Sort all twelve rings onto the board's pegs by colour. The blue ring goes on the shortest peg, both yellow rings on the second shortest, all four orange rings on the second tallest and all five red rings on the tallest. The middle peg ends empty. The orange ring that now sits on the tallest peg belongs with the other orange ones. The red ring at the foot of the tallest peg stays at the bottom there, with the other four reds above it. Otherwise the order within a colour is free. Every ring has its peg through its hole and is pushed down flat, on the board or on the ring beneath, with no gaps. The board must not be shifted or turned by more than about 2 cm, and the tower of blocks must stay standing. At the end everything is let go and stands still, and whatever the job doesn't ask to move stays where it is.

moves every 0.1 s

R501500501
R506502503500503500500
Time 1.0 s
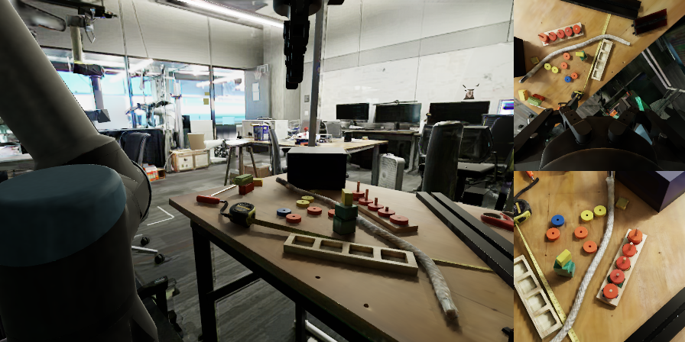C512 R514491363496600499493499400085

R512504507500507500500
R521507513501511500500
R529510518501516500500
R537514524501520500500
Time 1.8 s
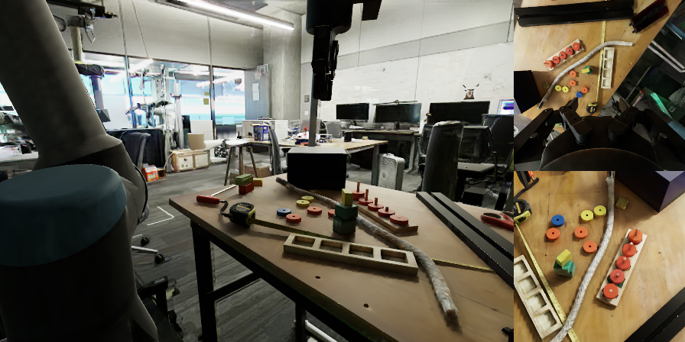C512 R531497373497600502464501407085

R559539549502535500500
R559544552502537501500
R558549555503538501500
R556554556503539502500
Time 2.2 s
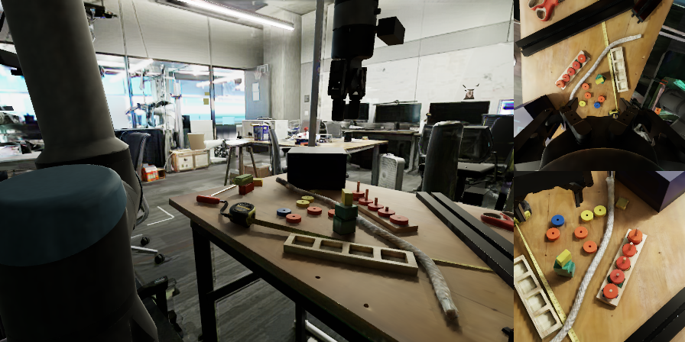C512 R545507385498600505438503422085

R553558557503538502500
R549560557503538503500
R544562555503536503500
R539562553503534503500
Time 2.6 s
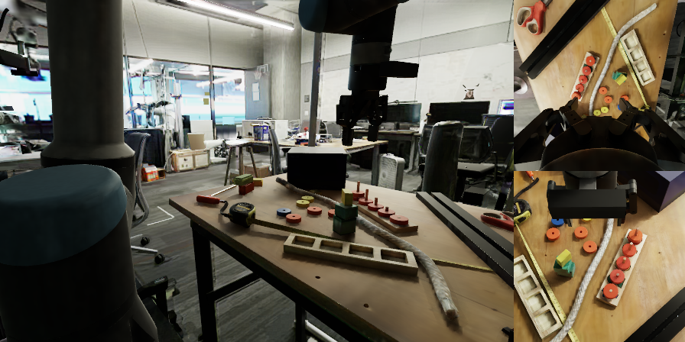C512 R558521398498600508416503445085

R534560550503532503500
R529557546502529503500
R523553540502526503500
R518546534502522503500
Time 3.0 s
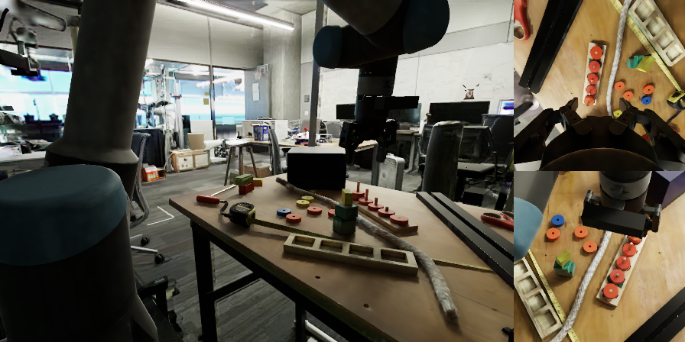C512 R565534409498599511405502468085

R513538527501518503500
R509528520501513502500
R505519513500508502500
R503512508500505501500
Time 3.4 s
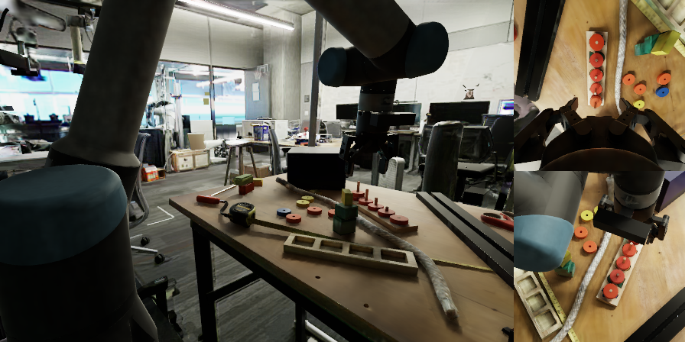C512 R568542415498599512402501480085

R501507504
R500504502
R500503501
R499502501
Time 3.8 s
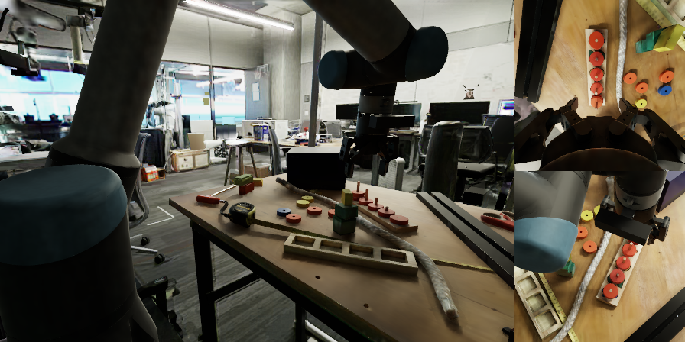C512 R568543415498599512402500482085

R499502501
hold
hold
hold
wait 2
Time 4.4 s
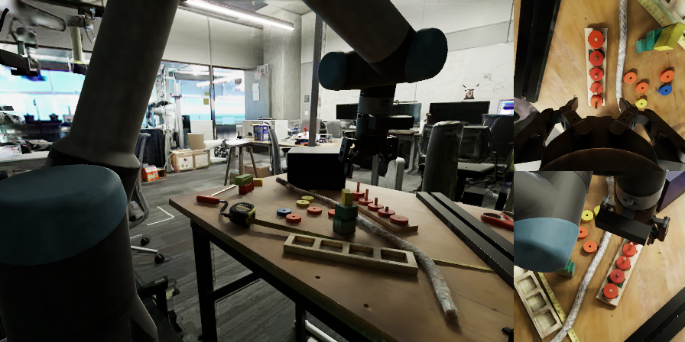C512 R568543415498599512402500482085

R502506499500499500460
R503511499500499500460
R505517499499498500460
R505520499
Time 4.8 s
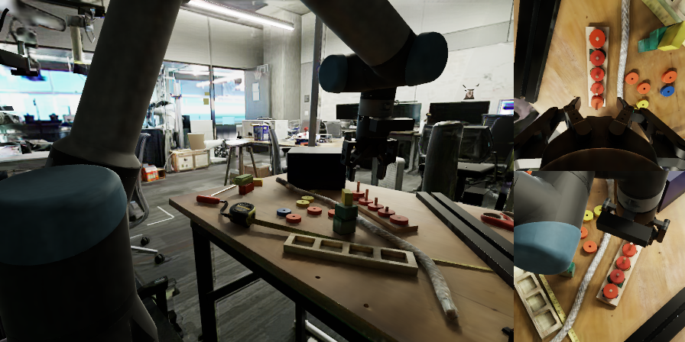C512 R569545416498599512402500481067

R504523498499498500470
R502524498499499500485
R501525498
R500526498
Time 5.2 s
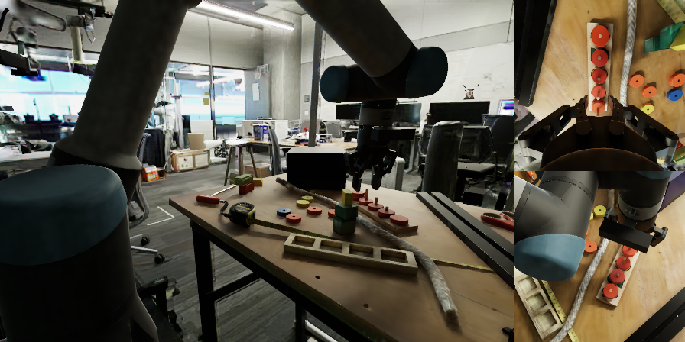C512 R570550416498599511402500480045

R500524498
R500521498
R499517498
R499514497
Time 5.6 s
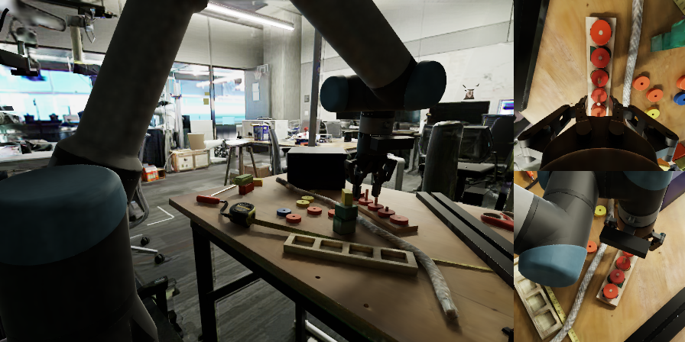C512 R570555416498599511402500480045

R499511497
R499509497
R499507498
R499505498
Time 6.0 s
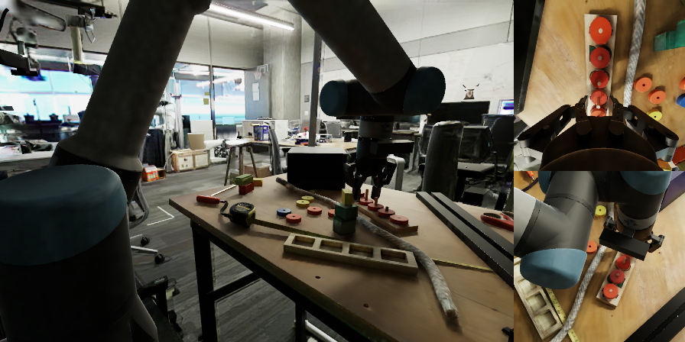C512 R570557416498599511402500480045

R499504498
R500503498
R499502498
R500502498
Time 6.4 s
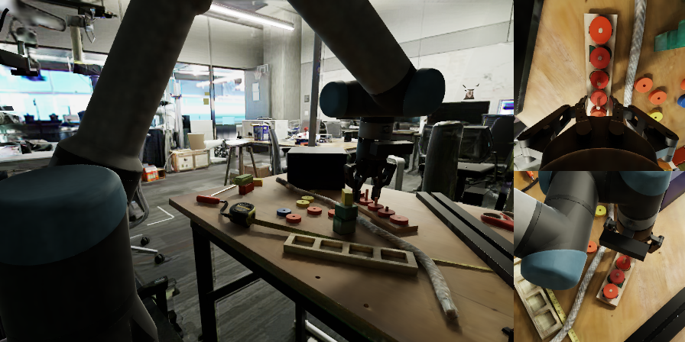C512 R570557416498599511402500480045

R500501498
hold
hold
R500500499500500500460
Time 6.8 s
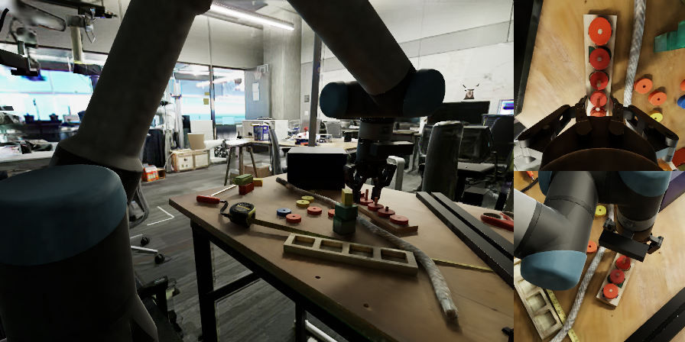C512 R570558415498599511402500480045

R500500500500500500460
R500500500500500500460
hold
R500499500500500500466
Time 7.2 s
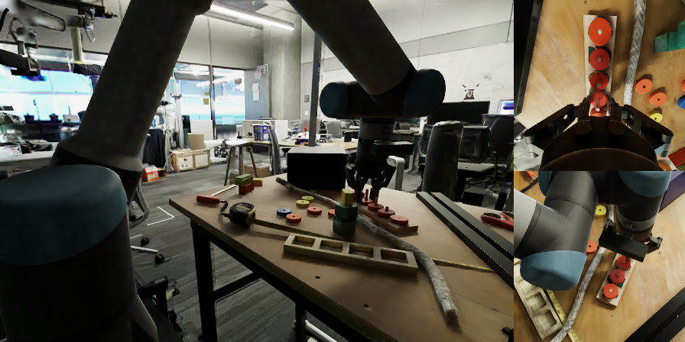C512 R569558415498599511402500480033

R500500500500500500467
R500500500500500500467
R500500500500500500467
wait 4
R500497500
R500495500
R500489500
R500483501
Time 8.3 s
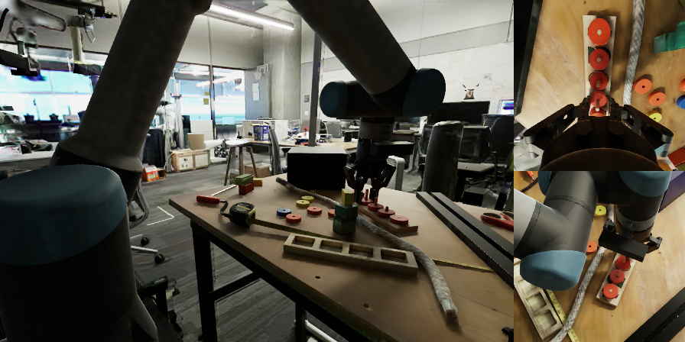C512 R569557415497599510402500480033

R501477501
R501474501
R501472501
R501471501
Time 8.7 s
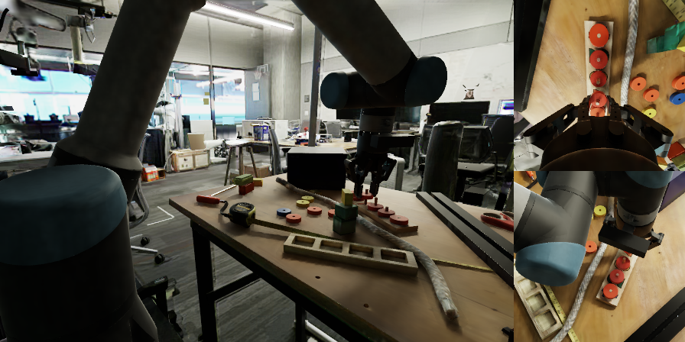C512 R569553415497599510402499480033

R501470501
R502471501
R502477501
R502483501
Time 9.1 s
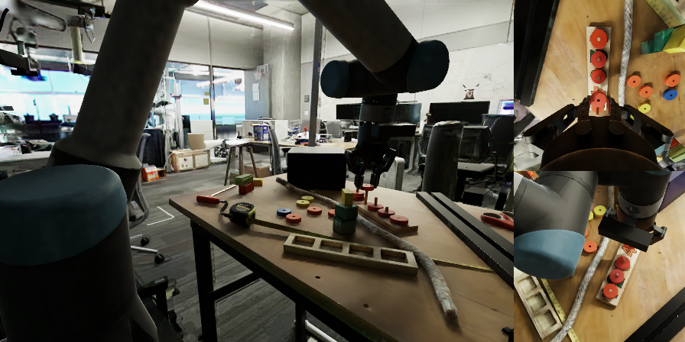C512 R569547415497599510402499480033

R501488501
R501492501
R501494501
R501497501
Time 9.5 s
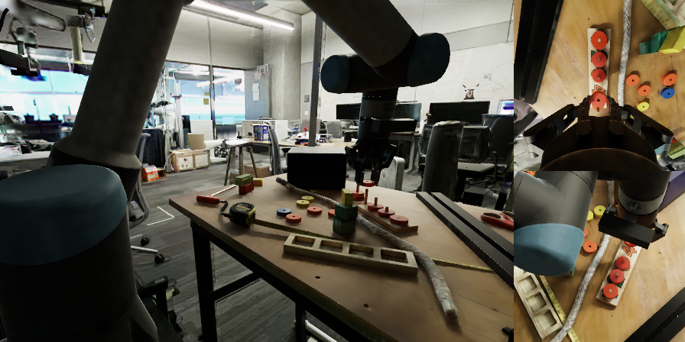C512 R569545415498599510402500480033

hold
hold
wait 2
R502503490
R505506471
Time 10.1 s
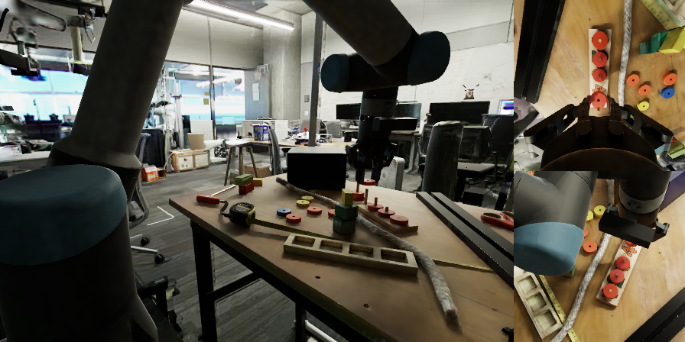C512 R570544415498599511402500480033

R506507461
R505506465
R503505475
R501503485
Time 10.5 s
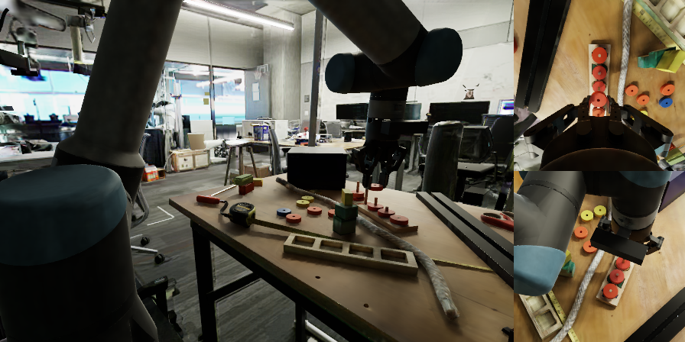C512 R571545407498599511402500480033

R500502492
R499502496
R499502498
R499502499
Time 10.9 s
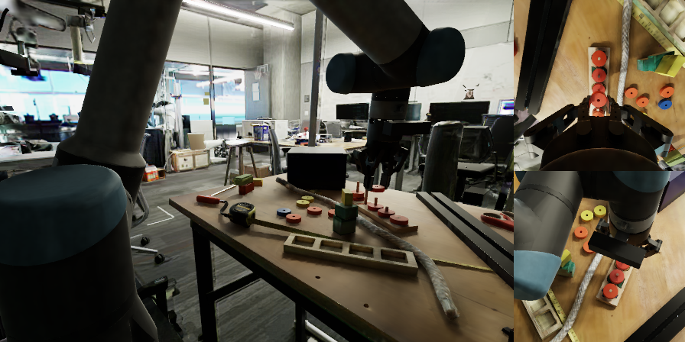C512 R571546406498599511402500480033

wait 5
R500501499
R500503499
R500505498
R500506498
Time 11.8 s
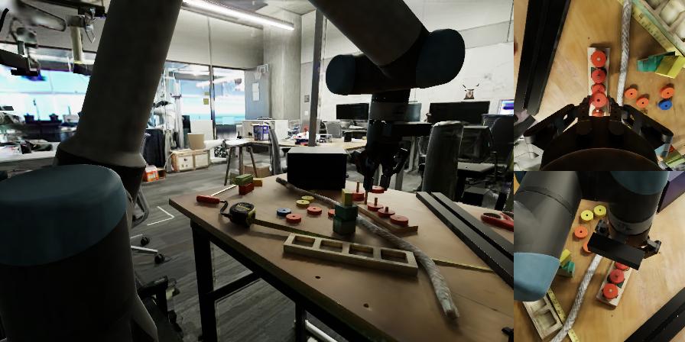C512 R571546405498599511402500480033

R500507498
R500507499
R500506499
R500507500
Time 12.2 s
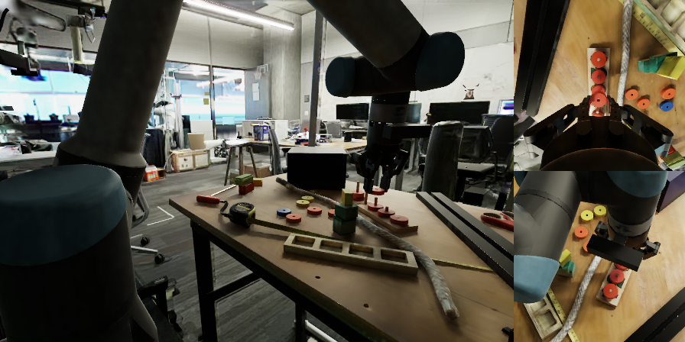C512 R571547405498599511402501480033

R500507500
R500507500
R500506500
R500506499
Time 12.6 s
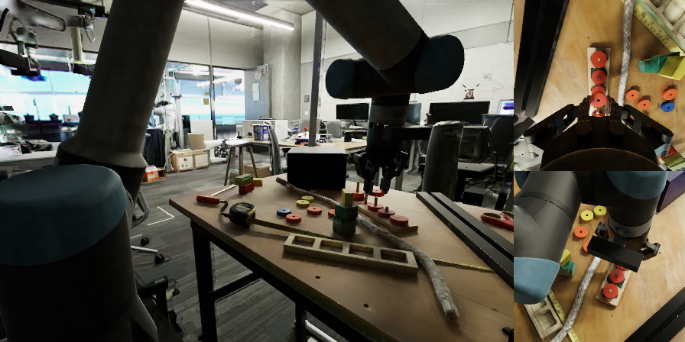C512 R571548405498599511402501480033

R500506499
R500506499
R500506500
R500505500
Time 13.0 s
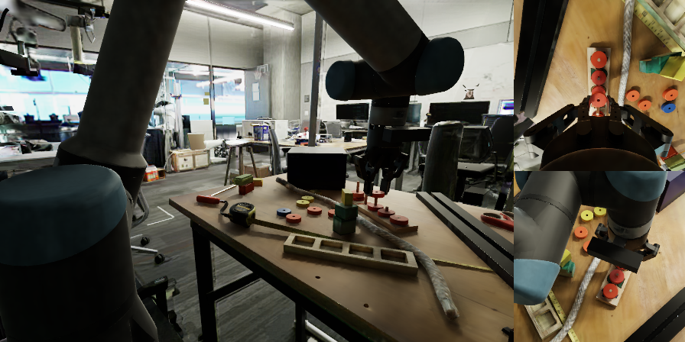C512 R571549405498599511402501480033

R500505500
R500505500
R500505500
R500505500
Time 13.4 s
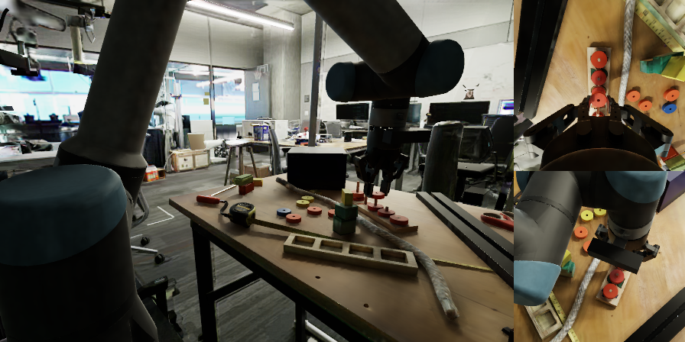C512 R571550405498599511402500480033

R500504500
R500503500
R500502500
hold
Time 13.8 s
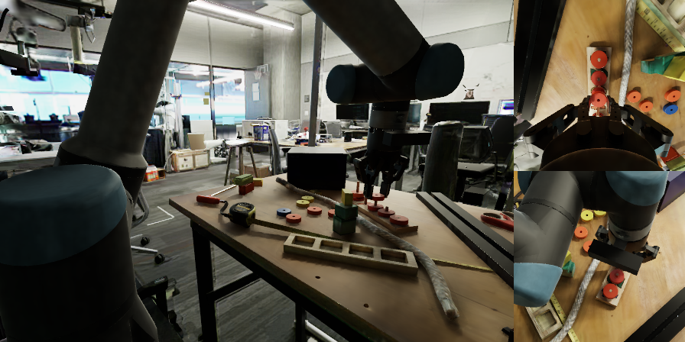C512 R571551405498599511402500480033

R500501500
R500501500
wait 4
R500502500
R500504500
R500505500
R500505500
R500505500
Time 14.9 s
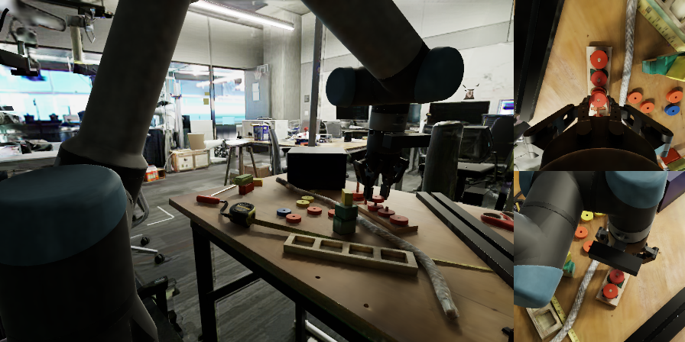C512 R571552405498599511402500480033

R500505500
R500505500
R500505500
R500504500
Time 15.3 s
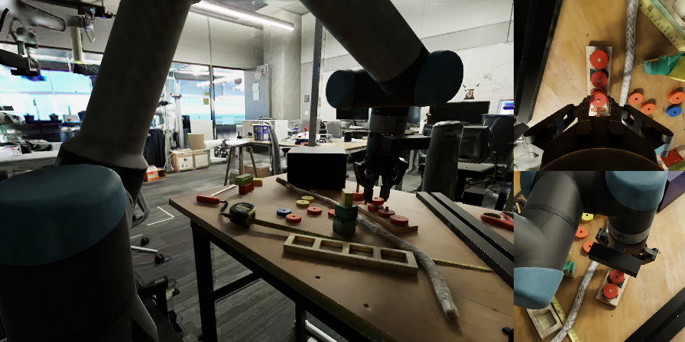C512 R571553405498599511402500480033

R500504500
R500504500
R500504500
R500503500
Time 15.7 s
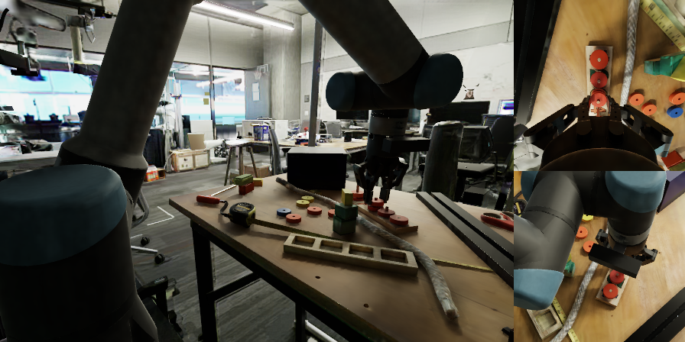C512 R571554405498599511402500480033

R500503500
R500502500500499500519
R500501500500499500519
R500501500500499500519
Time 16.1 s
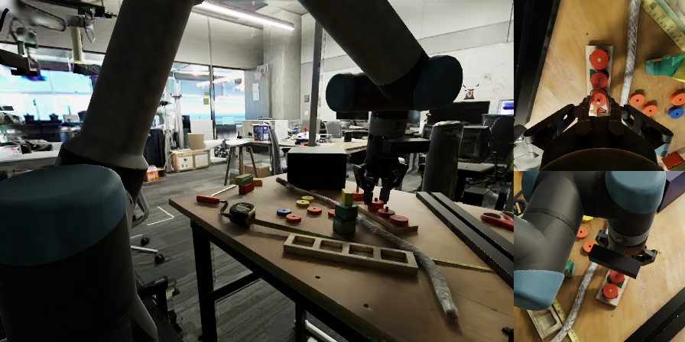C512 R571555405498599511402500479033

R500500500500500500519
R500500500500500500518
hold
hold
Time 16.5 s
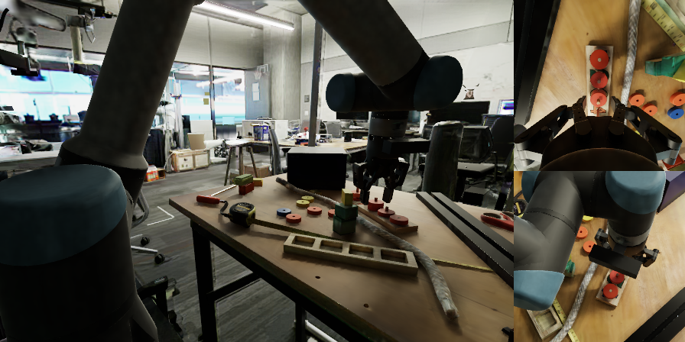C512 R571555405498599511402500479051

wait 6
R500498502
R499496503
R499496503
R500496503
R500496502
R501496502
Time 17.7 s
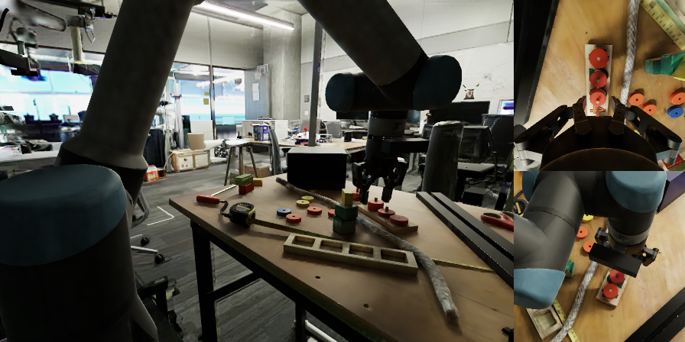C512 R571555406497599510402500479051

R501497501
R501497501
R501497501
R501497501
R501498501
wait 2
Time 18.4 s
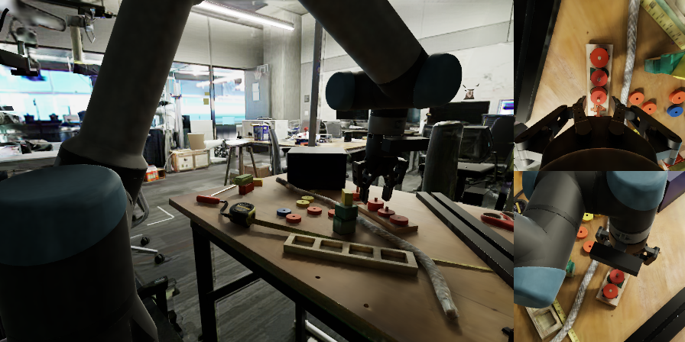C512 R571554406498599511402500479051

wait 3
R496501519
R488503557
R483505575
R485505567
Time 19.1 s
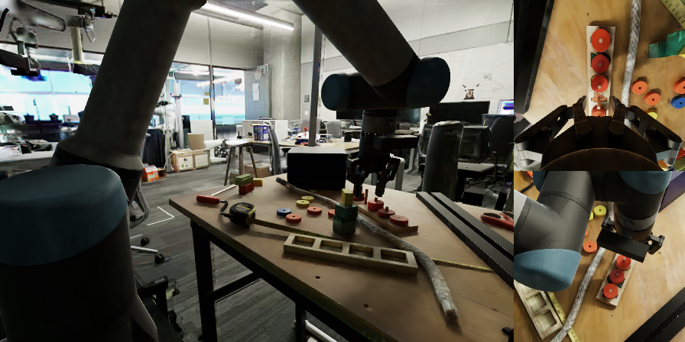C512 R570554416498599511402501479051

R488505548
R492505527
R496504513
R498504506
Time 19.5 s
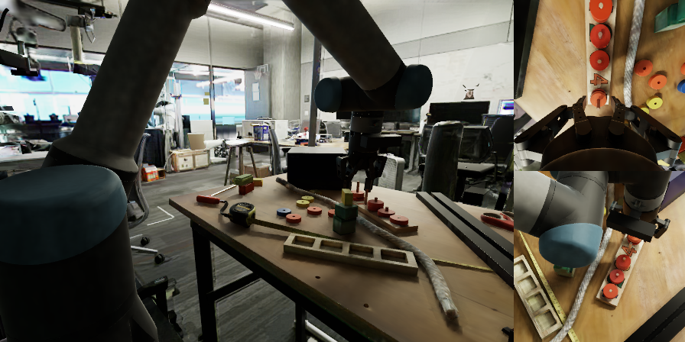C512 R567554425498599511402501479051

R499504502
R499503500
R500503499
hold
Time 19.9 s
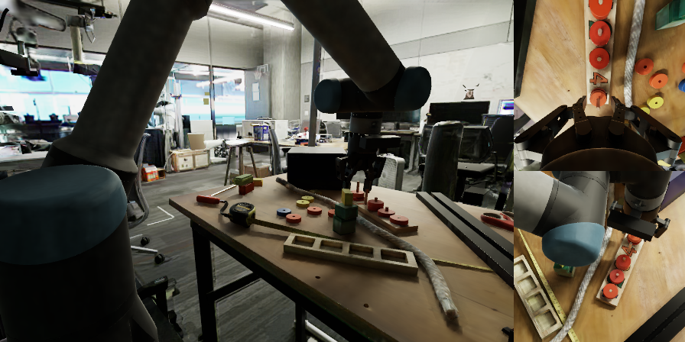C512 R567555425498599511402500479051

hold
hold
hold
hold
R500499499500500500460
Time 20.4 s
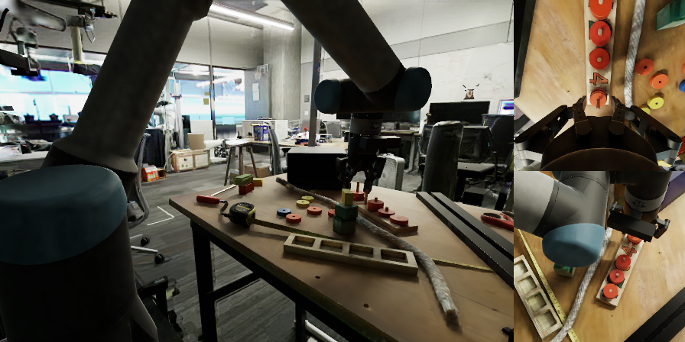C512 R567555425498599511402500479051

R500499500500500500460
R500499500500500500460
hold
R500499500500500500460
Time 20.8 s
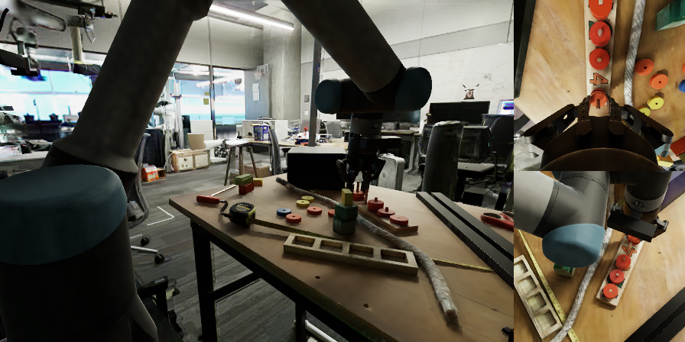C512 R567555425498599510402500479033

R500499500500500500467
R500499500500500500467
R500499500500500500467
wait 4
R500497500
R500494500
R500489500
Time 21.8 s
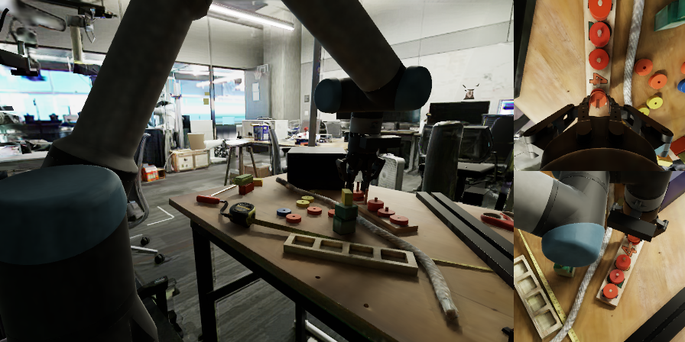C512 R567555425498599510402500479033

R501484501
R501480501
R501477501
R500476500
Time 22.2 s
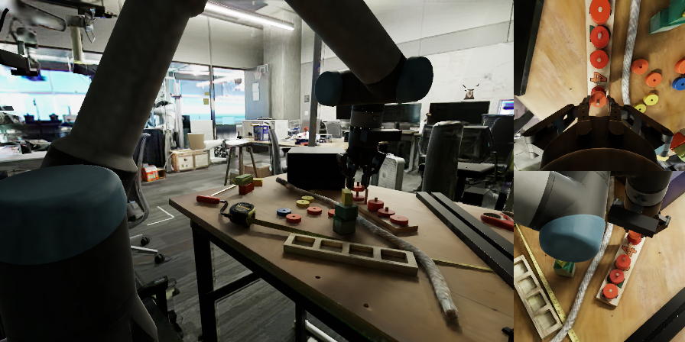C512 R567550425498599510402500479033

R500475500
R500475500
R500475500
R500481500
